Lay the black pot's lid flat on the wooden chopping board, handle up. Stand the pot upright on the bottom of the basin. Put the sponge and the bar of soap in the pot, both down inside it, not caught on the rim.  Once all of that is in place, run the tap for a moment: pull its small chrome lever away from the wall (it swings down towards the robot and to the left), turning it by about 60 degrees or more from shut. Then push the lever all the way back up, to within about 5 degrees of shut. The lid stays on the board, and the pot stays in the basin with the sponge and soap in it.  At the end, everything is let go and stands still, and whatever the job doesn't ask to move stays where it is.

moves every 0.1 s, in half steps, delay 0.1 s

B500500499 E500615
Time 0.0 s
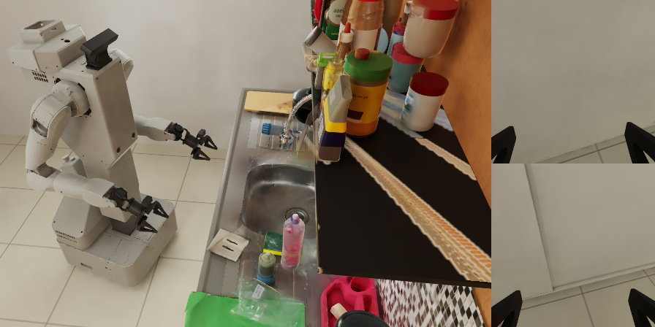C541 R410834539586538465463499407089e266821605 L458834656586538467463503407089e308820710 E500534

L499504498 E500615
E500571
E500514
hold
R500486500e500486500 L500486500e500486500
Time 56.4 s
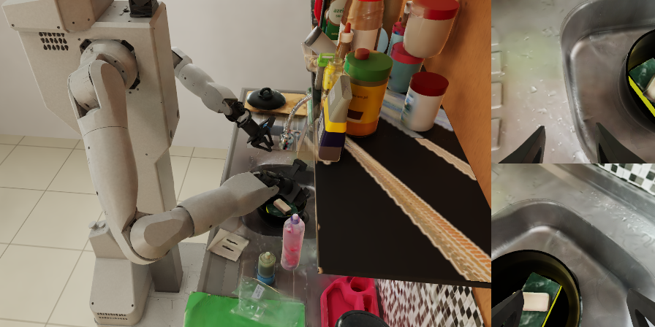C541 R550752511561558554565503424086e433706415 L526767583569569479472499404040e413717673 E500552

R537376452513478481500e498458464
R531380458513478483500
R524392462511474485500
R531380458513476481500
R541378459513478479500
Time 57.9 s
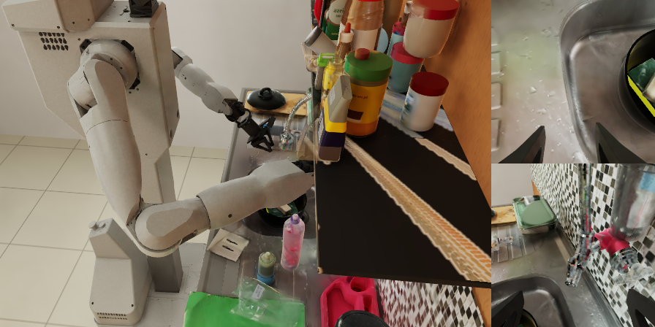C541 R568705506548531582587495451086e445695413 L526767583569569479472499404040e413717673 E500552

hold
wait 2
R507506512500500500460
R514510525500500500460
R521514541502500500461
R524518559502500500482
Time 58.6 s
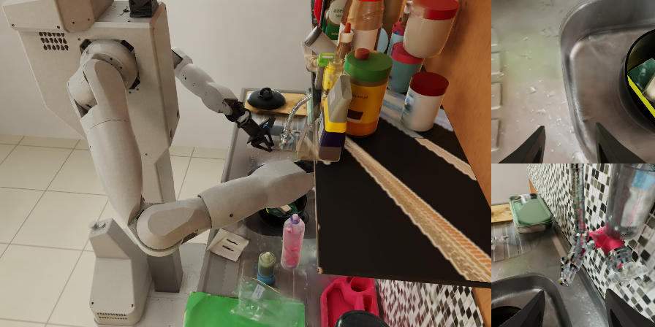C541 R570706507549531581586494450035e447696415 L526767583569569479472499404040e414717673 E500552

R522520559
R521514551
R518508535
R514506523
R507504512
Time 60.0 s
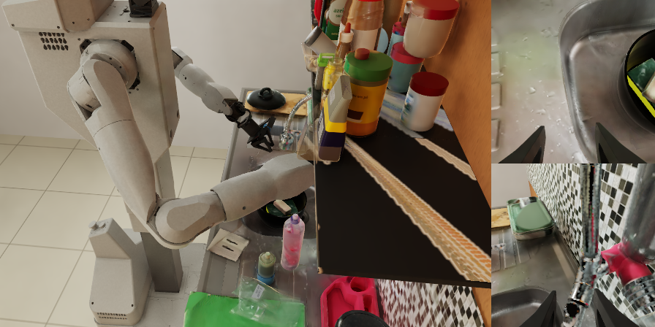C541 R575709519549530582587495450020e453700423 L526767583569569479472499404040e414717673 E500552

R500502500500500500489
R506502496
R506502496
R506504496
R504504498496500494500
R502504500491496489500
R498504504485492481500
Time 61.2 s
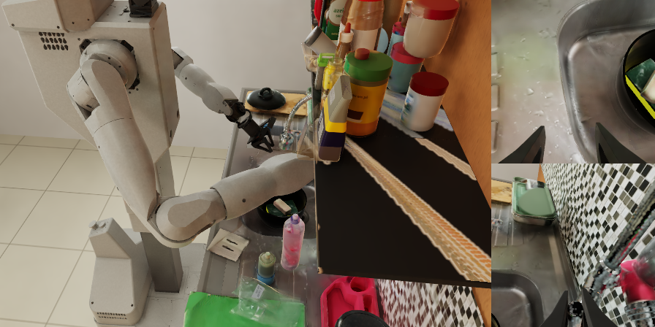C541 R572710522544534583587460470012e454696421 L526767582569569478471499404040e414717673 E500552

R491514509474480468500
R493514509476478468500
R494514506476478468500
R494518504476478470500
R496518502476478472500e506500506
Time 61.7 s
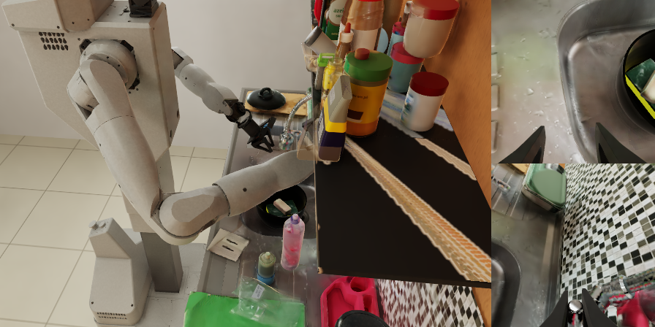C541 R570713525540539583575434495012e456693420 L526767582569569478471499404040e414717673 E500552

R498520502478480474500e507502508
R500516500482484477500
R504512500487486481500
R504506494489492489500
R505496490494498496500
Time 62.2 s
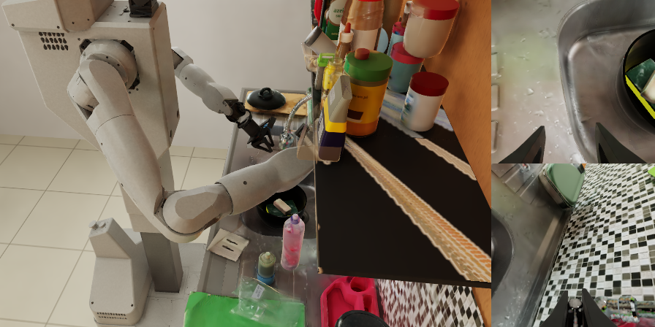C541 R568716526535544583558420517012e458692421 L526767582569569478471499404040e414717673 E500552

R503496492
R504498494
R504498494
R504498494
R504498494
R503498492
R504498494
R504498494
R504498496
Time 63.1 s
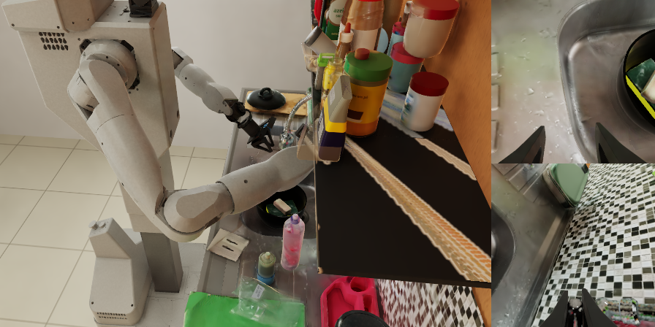C541 R568716526535545582558421519012e459691421 L526767583569569478471499404040e414717673 E500552

R504498496
R504498496
R504498498
hold
R504492498504504504500
R504484496507508508500
R506478494511512513500
R505474492515514517500
R509474491521518521500
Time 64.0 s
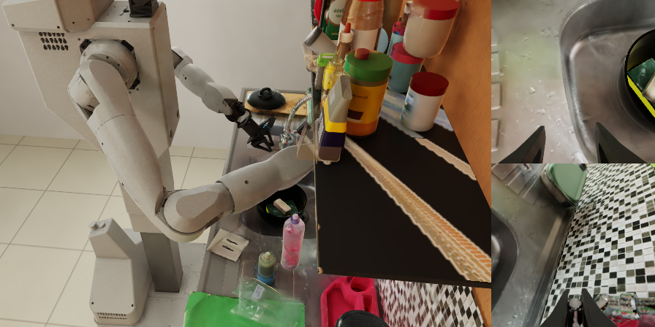C541 R569715525535545582568427511012e458692421 L526767583569569479472499404040e414717673 E500552

R512474493524522523500
R514476493526522524500
R515478491526522526500
R517480489526522526500
R517482489524522527500
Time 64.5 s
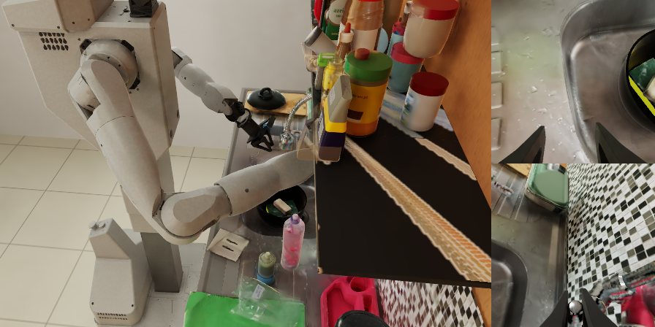C541 R571712523539540583584448485012e457694421 L526767584569569479472499404040e413717673 E500552

R517484489526522526500
R519488487526522526500
R519490487526522526500
R519492487526522526500e489532517
R519496487524520525500e489532517
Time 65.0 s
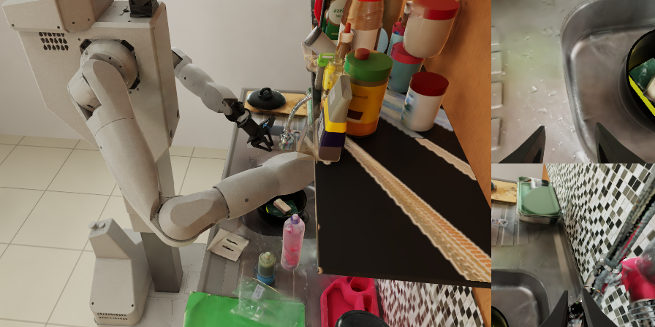C541 R573710521543535583590479462012e455698423 L526767584569569479472499404040e413717673 E500552

R517498489521518521500
R519498489517516517500
R519498489513514515500
R517498489509510509500
R517498489506510504500
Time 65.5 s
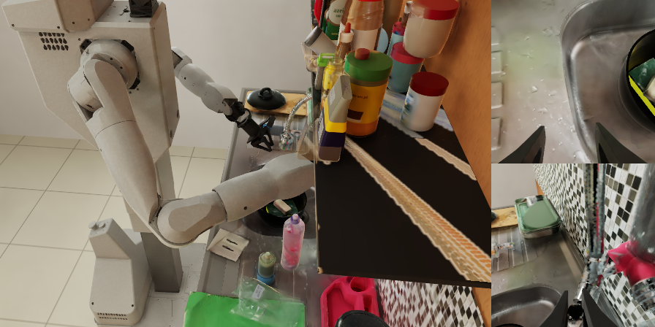C541 R574710520544532584588501453012e454702425 L526767584569569479472499404040e413717673 E500552

R517498489504508500500
R517498491502508498500
R517498489502506498500
R517498489502506498500
R515498491502508498500
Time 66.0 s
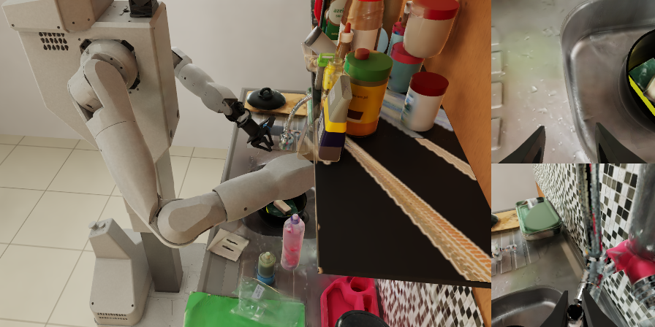C541 R575710520544532584588503453012e454703426 L526767584569569479472499404040e413717673 E500552

R515498489502508496500
R517498489502508496500
R517498489500506496500
R514498493500506494538
R512498495497504490538
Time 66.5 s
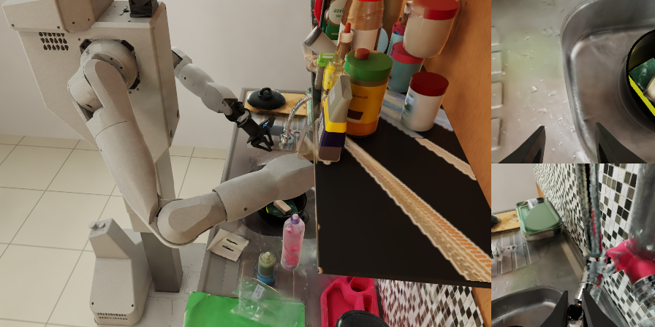C541 R576710519546532583587502451024e453702425 L526767584569569479472499404040e413717673 E500552

R494496498497500490525
R474500506497494490506
R463500482498494494500
R454494463
R455496455
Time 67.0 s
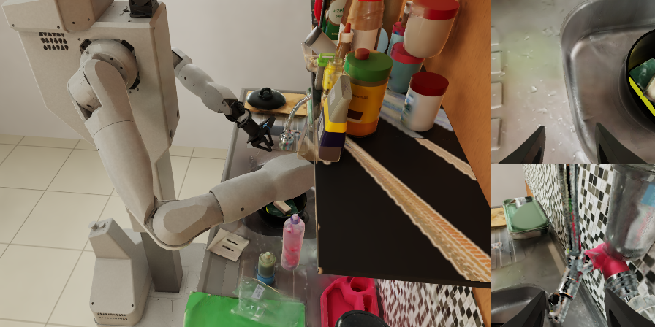C541 R575705513550531581586494449049e451700421 L526767584569569479472499404040e413717673 E500552

R460500462
R465504482
R468508494502496502500
R477510510504496502500
R481514517504494502500
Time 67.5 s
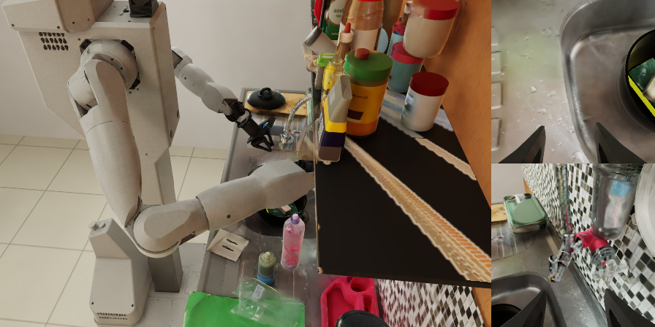C541 R570702501551532580585493448049e444696413 L526767583569569479472499404040e413717673 E500552

R485516519502494502500
R487514521502494502500
R487514521504496502500
R485514521504496502500
R489512515
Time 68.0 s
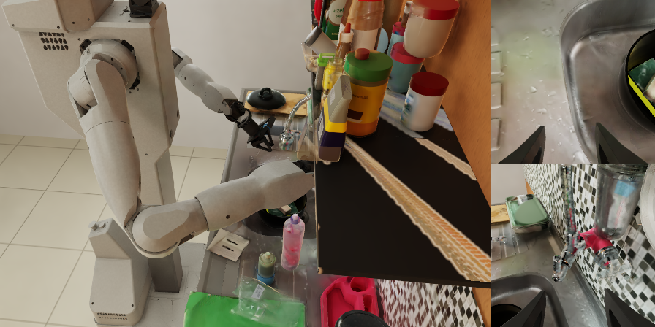C541 R569703502550531581586494449049e443696413 L526767583569569479472499404040e413717673 E500552

R495508508
R498502504
hold
hold
hold
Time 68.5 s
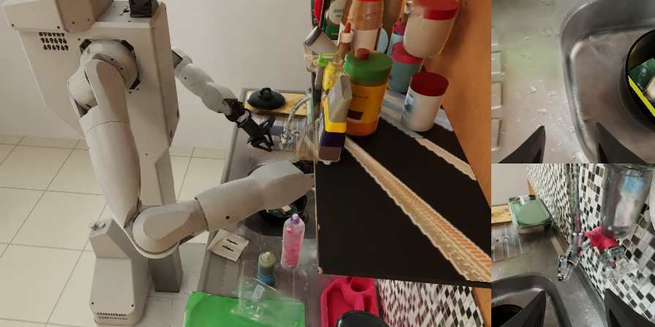C541 R568704503550531581586494449049e443696413 L526767583569569479472499404040e413717673 E500552

hold
hold
hold
hold
hold
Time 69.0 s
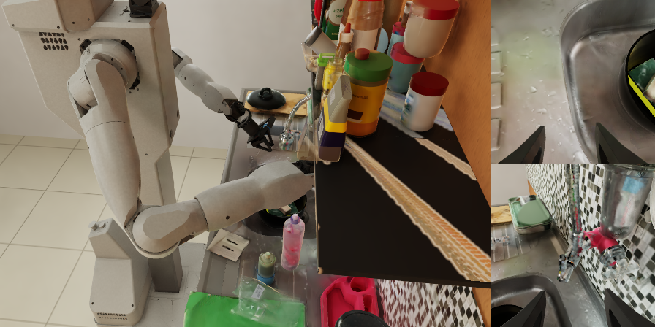C541 R568703503550531581586494449049e443696413 L526767583569569479472499404040e413717673 E500552

hold
hold
hold
hold
hold
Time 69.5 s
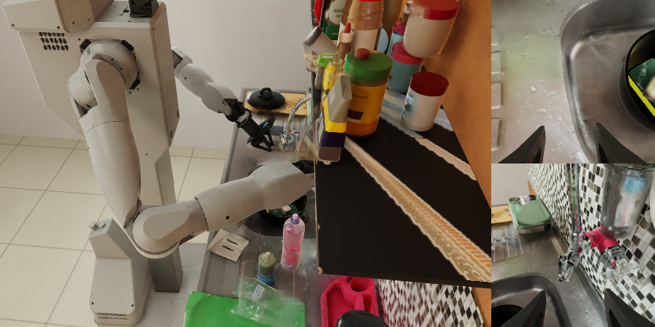C541 R568704503550531581586494449049e443696413 L526767583569569479472499404040e413717673 E500552

done
